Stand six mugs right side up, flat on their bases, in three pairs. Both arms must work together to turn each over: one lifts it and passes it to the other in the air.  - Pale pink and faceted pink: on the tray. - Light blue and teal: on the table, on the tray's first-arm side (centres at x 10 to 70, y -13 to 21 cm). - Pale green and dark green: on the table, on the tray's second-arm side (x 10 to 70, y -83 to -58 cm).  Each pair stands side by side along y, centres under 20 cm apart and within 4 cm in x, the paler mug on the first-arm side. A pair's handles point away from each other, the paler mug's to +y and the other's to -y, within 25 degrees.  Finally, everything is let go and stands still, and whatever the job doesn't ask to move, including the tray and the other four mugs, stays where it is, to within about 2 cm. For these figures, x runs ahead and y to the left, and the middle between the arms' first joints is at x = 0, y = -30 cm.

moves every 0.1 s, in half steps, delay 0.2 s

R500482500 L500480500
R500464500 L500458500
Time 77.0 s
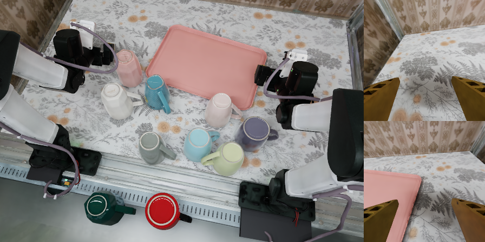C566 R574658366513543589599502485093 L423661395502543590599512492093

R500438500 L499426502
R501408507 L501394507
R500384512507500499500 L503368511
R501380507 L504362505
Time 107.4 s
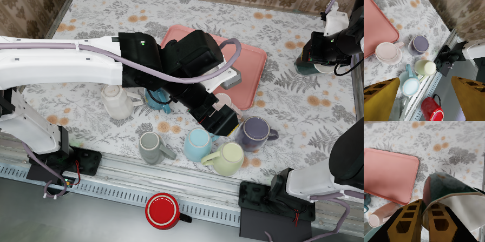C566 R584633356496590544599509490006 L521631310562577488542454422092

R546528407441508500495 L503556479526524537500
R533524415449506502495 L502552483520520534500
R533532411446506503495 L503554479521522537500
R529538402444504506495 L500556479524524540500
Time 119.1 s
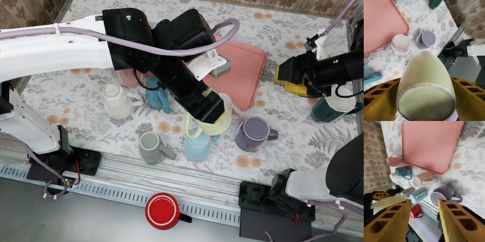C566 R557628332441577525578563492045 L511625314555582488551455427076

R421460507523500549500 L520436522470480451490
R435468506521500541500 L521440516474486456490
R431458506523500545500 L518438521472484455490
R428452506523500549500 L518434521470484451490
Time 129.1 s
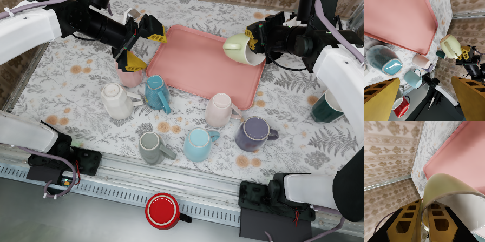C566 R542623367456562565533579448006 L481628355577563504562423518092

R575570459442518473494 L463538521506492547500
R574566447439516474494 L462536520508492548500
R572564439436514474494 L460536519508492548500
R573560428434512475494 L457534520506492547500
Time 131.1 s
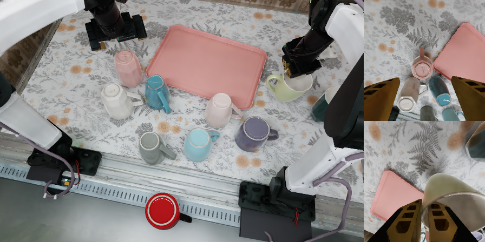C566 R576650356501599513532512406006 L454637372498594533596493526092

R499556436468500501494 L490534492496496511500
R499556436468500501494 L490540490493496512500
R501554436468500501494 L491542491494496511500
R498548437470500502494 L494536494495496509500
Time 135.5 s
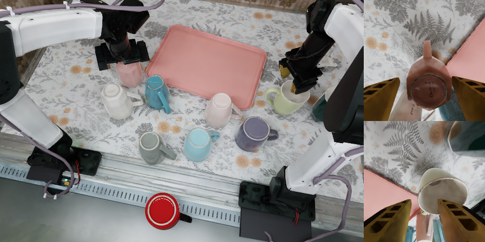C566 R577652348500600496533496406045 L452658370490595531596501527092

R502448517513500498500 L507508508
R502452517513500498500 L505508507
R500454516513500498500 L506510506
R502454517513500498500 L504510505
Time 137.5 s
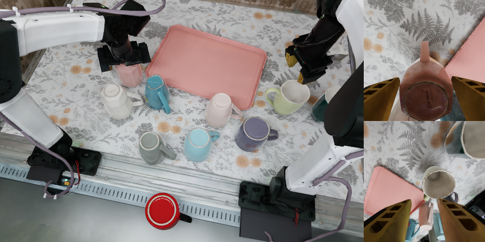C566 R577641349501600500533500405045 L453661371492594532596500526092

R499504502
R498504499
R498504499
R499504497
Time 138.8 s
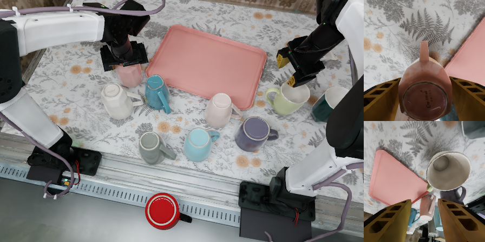C566 R569641348486599507537512408045 L453661371492594532596499526076

R437484502525482538500 L506384506505500496490
R443482503524484536500 L504378502506500494490
R450482504521486532500 L499384493504500493490
R451480505522488530500 L504384484501498485490
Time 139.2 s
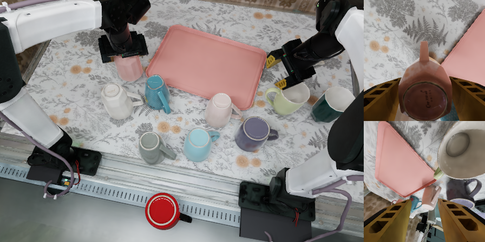C566 R559640346465593514541529413045 L454651372492595530597500526076

R452478504522488530500 L512380479499496477490
R455480503521488528500 L514386478501496473490
R451474503524486531500 L523400474500494463490
R446472503526486535500 L530414466497492455490
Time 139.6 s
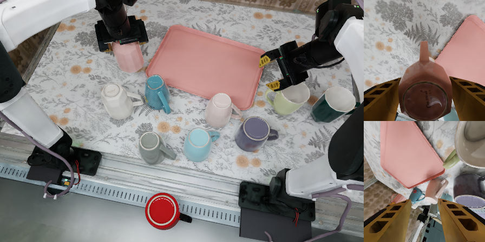C566 R553638345453586520540541418045 L457639372497596528597495526076

R443468501531486540500 L539422462493490446490
R441462500533486541500 L549420465493490442490
R440458501535484540500 L557416467493490437490
R440454501537484541500 L560416469494490435490
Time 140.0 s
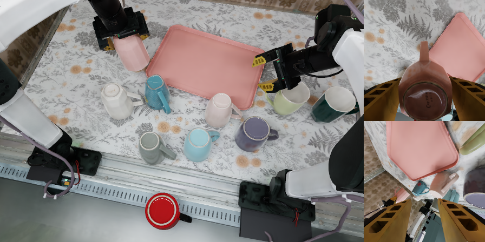C566 R546636344440576526536554424045 L461633368512597521594483529076

R440452501537486541500 L564414471493490433490
R442450498536486542500 L566414475494490431490
R445446500536488542500 L571418475493492430490
R448444499538488543500 L572424473490494431490
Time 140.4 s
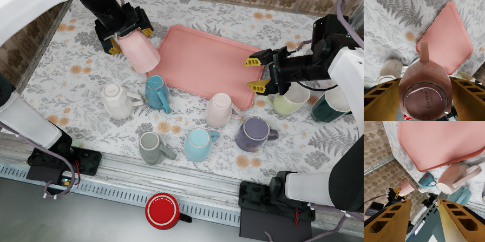C566 R539632342427560532529570435045 L467628364532594514586465536076

R451442498539490542500 L574426472487496432490
R453440499537490541500 L574422472486496431490
R459438500536490538500 L576418473486498429490
R463438500535490535500 L574412472486498429490
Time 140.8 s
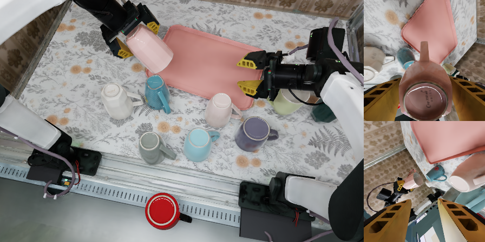C566 R532628340417542537517583447045 L474625360552585507574451545076

R470440502534492530500 L575408471486500426490
R471440498533492527500 L575402471486502426490
R476440498534492525500 L576400469485504428490
R478442495532492524500 L576396469486506429490
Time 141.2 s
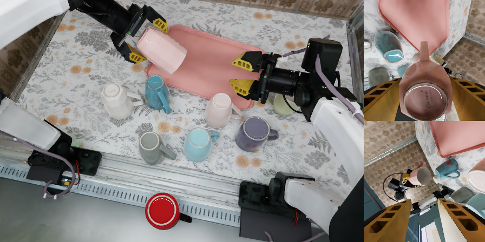C566 R527624339412524540505590457045 L482623357570572500560442556076

R484450496527494517500 L560402474494508440490
R480452498525494513500 L556400469497512443490
R479458500523494512500 L550400470499512447490
R479468500518496510500 L544404469502512451490
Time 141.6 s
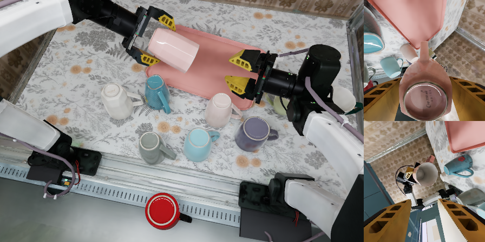C566 R525620338410511541496594465045 L490621356582556496545439565076

R482480504512498507500 L539406466503514454490
R485486510509500505500 L534406466504514455490
R486492513507502504500 L532406467506514455490
R491498516505504503500 L526408469508514461490
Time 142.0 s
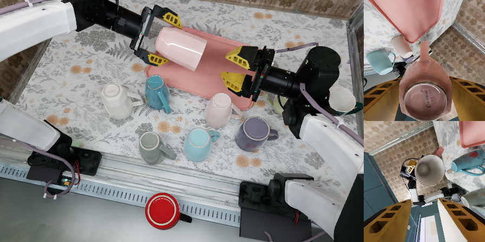C566 R522615337408505539493595471045 L494620355588548493538439569076

R491500516506504501500 L524408468509514462490
R490500518504506500500 L524408468509514462490
R488500518504504502500 L525412466509514462490
R491500516504506502500 L520414468509514466490
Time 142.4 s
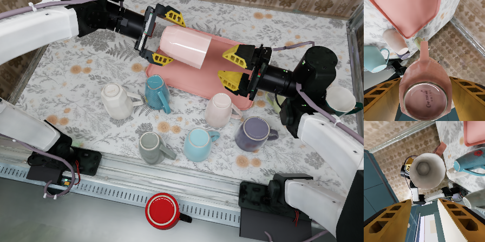C566 R520614337407503537493596473045 L497618354591540492533439572076

R498500517504506500500 L515414469513514468490
R500498516504506500500 L511416472515514472490
R500498513504504500500 L509422471517514473490
R500498513504504500500 L507424470516514475490
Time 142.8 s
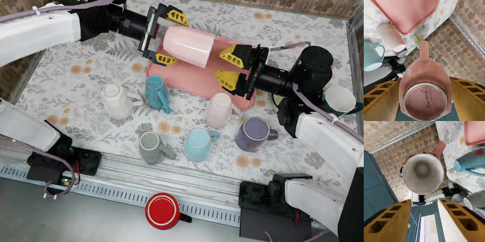C566 R518615338407504537492596472045 L499617354593535491530440574076

R500498513504504500500 L507424470516514475490
R499496511504504500500 L505430473515514476490
R501494507506502501500 L502448483514510483490
R500494504 L503470495508506489490
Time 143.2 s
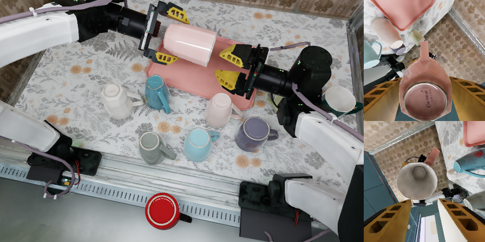C566 R518615339408504539492596472045 L500612351595531489529437572076

R501496503 L504490502505500496490
L503498506
L502502505
L502504505
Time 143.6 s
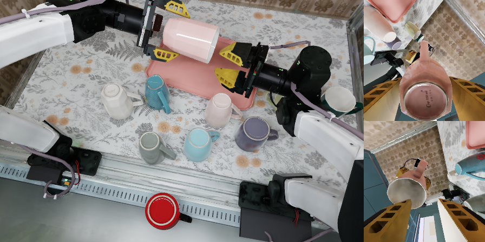C566 R518615340408502539492596475045 L500606349596524486527432568076

L500506504
L500506504
L500506504
L500504504
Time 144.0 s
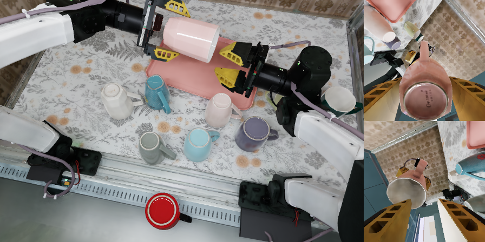C566 R518614340408502539491596475045 L500606350596524487527432568076

L500504504
L500504504
L501504503
hold
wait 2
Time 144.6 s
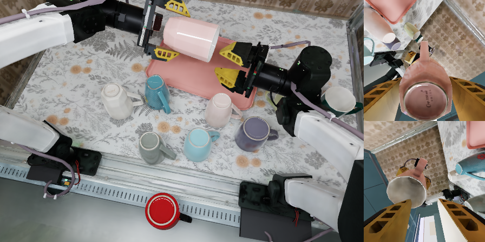C566 R518614340408502539491596475045 L500606350596525488526431568076

hold
R485502507
R473502515
R475500516
R477490522
R478480524507506499500
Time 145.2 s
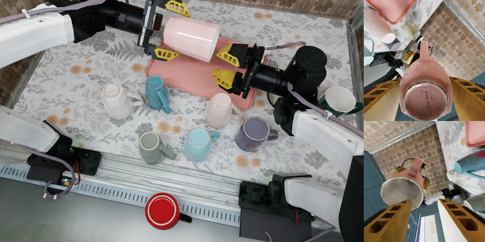C566 R516617340407503537492596472045 L500606350596525488526431568076

R479478522509504500500
R480480521509506500500
R484482521507506499500
R482480520509504500500
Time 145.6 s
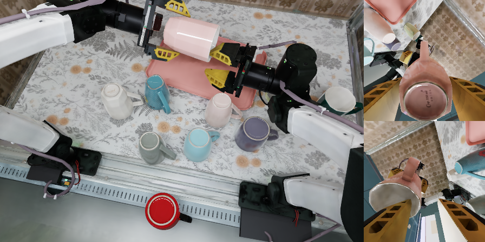C566 R512617341407504537492595471045 L500606350596525488526431568076

R481480522509504500500
R482482520509504500500
R483482518509504500500
R489478517511504501500
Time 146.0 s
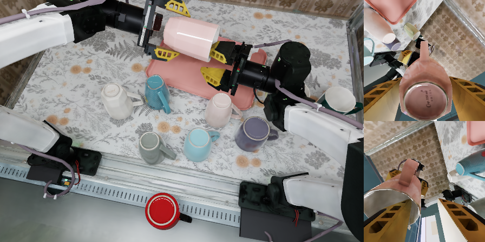C566 R510617342407504538492595470045 L500606350596525488526431568076

R494476515511504501500
R498476512511504501500
R498476512511504501500
R497476510511502501500
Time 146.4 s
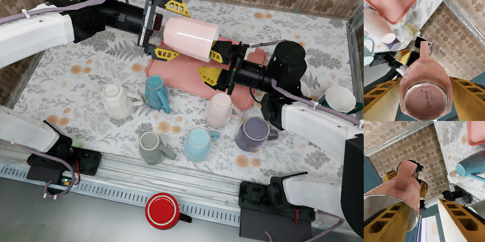C566 R508618343408505538492595470045 L500606350596525488526431568076

R497476510511502501500
R496480507509502500500
R497490505507502499500
hold
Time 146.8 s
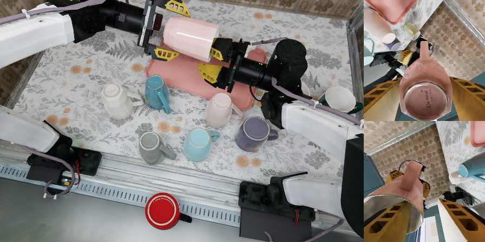C566 R508616344408503539492596472045 L500606350596525488526431568076

hold
hold
R500500500500500500460
R500500500500498500460
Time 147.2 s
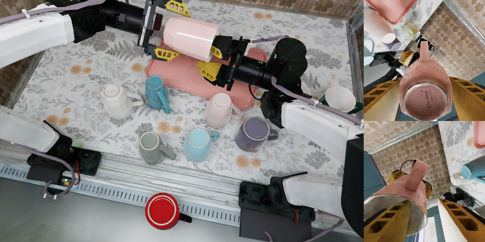C566 R508615345408503540492596474045 L500606350596525488526431568076

R500500500500498500474
R500500500500498500494
R500500500500500500495
R501498498500500500495
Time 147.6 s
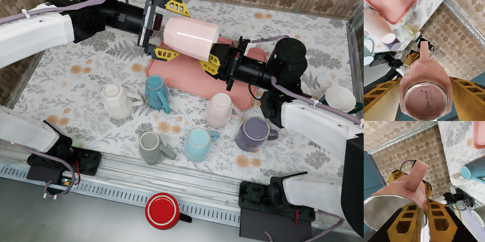C566 R508615345408503540492596474006 L500607350596525488526432568076

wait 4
L500500500500502500516
L500500500500502500516
L500500500500502500515
R500494500
R500492500 L500502504
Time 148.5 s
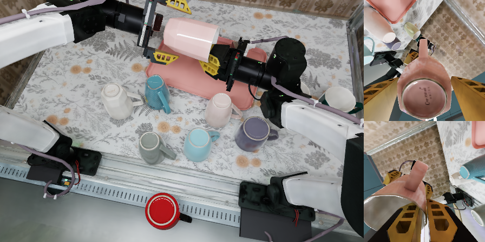C566 R508616345408504540492596473006 L500606350596524487527432568090

R500492500 L500502504
R500492500 L500502504
R500492500 L500502504
R518492492 L489502508
R538492484 L478502511
R552496480500498496495 L468502512
R557500472494496490495 L457502515
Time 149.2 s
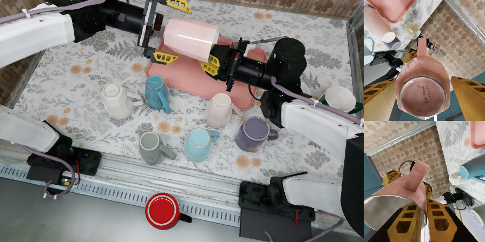C566 R509616345409504540492596472006 L500606350596524487527431568091

R539514474483494481495 L455502507503502499500
R524524481473492478495 L455500498507506495500
R515526493467492473495 L462498482513508489500
R516530495463494471495 L466498470518510485500
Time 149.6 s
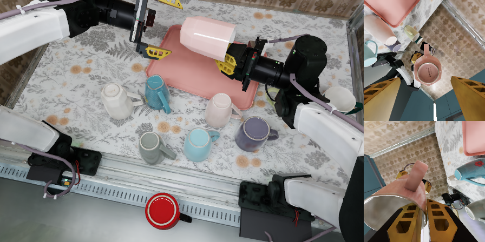C566 R518615345410509543496596472006 L495606354596524488525430567091

R519536494458496468495 L469500460523512483500
R522548494453500465495 L473492462528510479500
R524562497448504462495 L473488467531510476500
R526566494444506460495 L474488468534508475500
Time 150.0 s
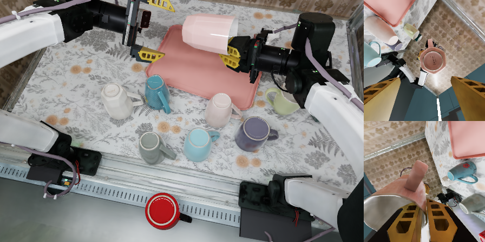C566 R520614347412525541510593464006 L491607351597519486524425562091

R525562491444506460495 L475486470534508475500
R524554490444506460495 L475486470534506475500
R520548488447506460495 L477486471531504476500
R518546485449508461495 L476488473529504477500
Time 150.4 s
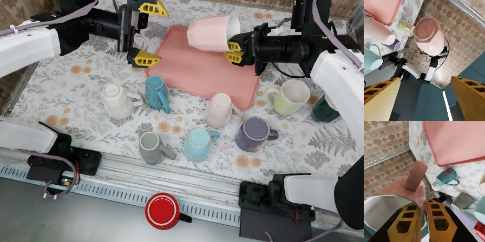C566 R524619352423550539525581446005 L488606348598511484518415550091

R512544482448508462495 L477486476525502479500
R512544482448510462495 L478486479524502481500
R513542484448512462495 L480488478520500484500
R513542484449516461495 L480490478518500485500
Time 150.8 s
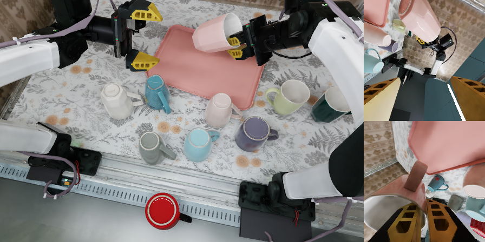C566 R527623356438571534536564432005 L486606345598503482510408538091

R514542483447520460495 L485492482513498489500
R516542484448522458495 L486494488508498493500
R517544482448524458495 L489494492505496496500
R520546479449526456495 L489500492
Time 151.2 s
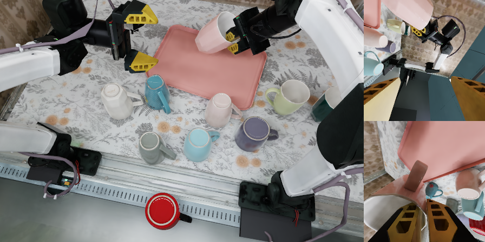C566 R528626361455585526543546422005 L485604343598499480505405530091

R521546478448528453495 L489502494
R522546476450528450495 L489504494
R524556472452528451495 L491504495
R527568467453528452495 L496502500
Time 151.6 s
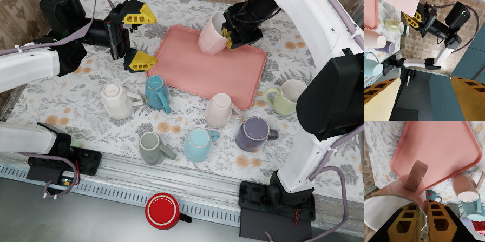C566 R528630367475595518542528414005 L484604342598498480504404528091

R530578457459524459495
R532582454464520466495 L500502504
R530576450468514476495
R525578450472510480495
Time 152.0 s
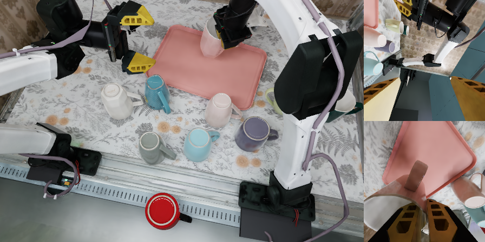C566 R528637371492599511537513408005 L484604341598498481503404529091

R520564454475508484495
R518560459478508486495
R514552462481506489495
R515550460481506489495
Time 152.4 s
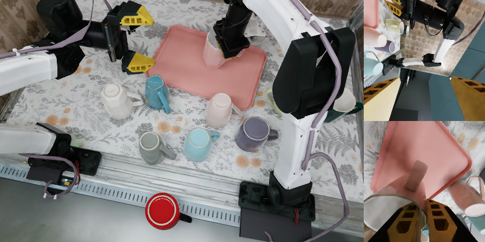C566 R530645369497600506535506407005 L483604341598498481503404529091

R516546459479506488495
R516540459481506489495
R514540458481506489495
R516544454479506488495
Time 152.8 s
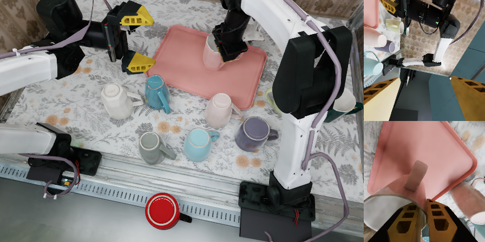C566 R530649369497600506535506406005 L483604341598498481503404529091

R516540454479504488495
R515538456479504488495
R516532454479504488495
R516530454479504488495
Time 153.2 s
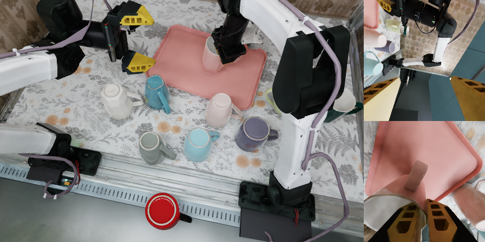C566 R529652369497600506534507406005 L484604342598498481503404529091

R517528452477504488495
R518526451477504488495
R518526451477504488495
R518526451477504488495
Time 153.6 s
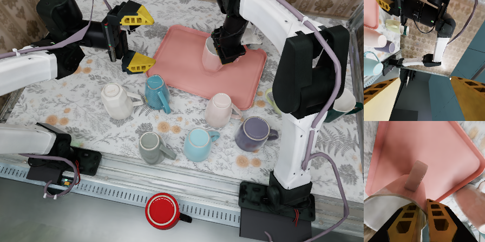C566 R529653370497600507534508406005 L484604342598498481503404529091

R516522454478504490495
R514516462481504492495
R514512466483504493495
R511510472485502494495
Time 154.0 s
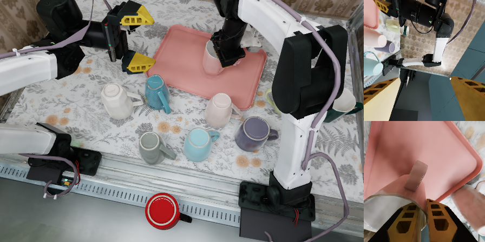C566 R530655368499600505534505406005 L484604342598498481503404529091

R507506479489500496495
R505502487494500499495
R505502487494500499495
R505502487494500499495
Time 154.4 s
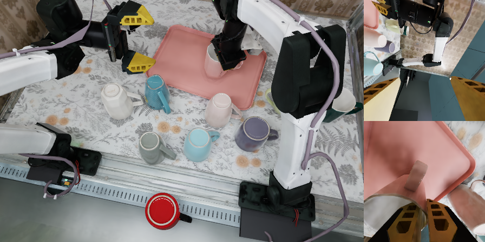C566 R531656366501600501532500405005 L484604342598498481503404529091

R504502489494500499495
R504502489494500499495
R504502489
R502502492
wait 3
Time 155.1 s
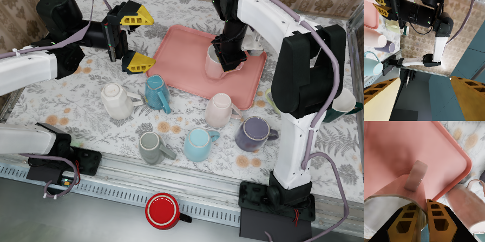C566 R531656365501600499532498405005 L484604342598498481503404529091

R501502498500500500540
R501502498500500500540
R499502502500500500529
R496500511
R494498515506500501500
R494498515506500501500
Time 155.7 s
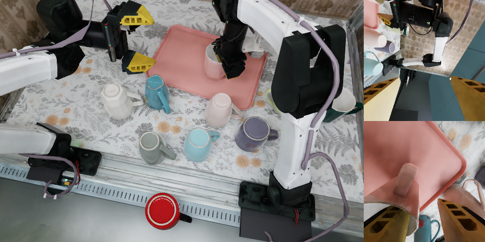C566 R532656362502600495532495406044 L484604342598498481503404529091

R494498515506500501500
R496498516506500501500
R494498515506500501500
R495480513506500501500
R495458513506500501500
R496432511
R501420498
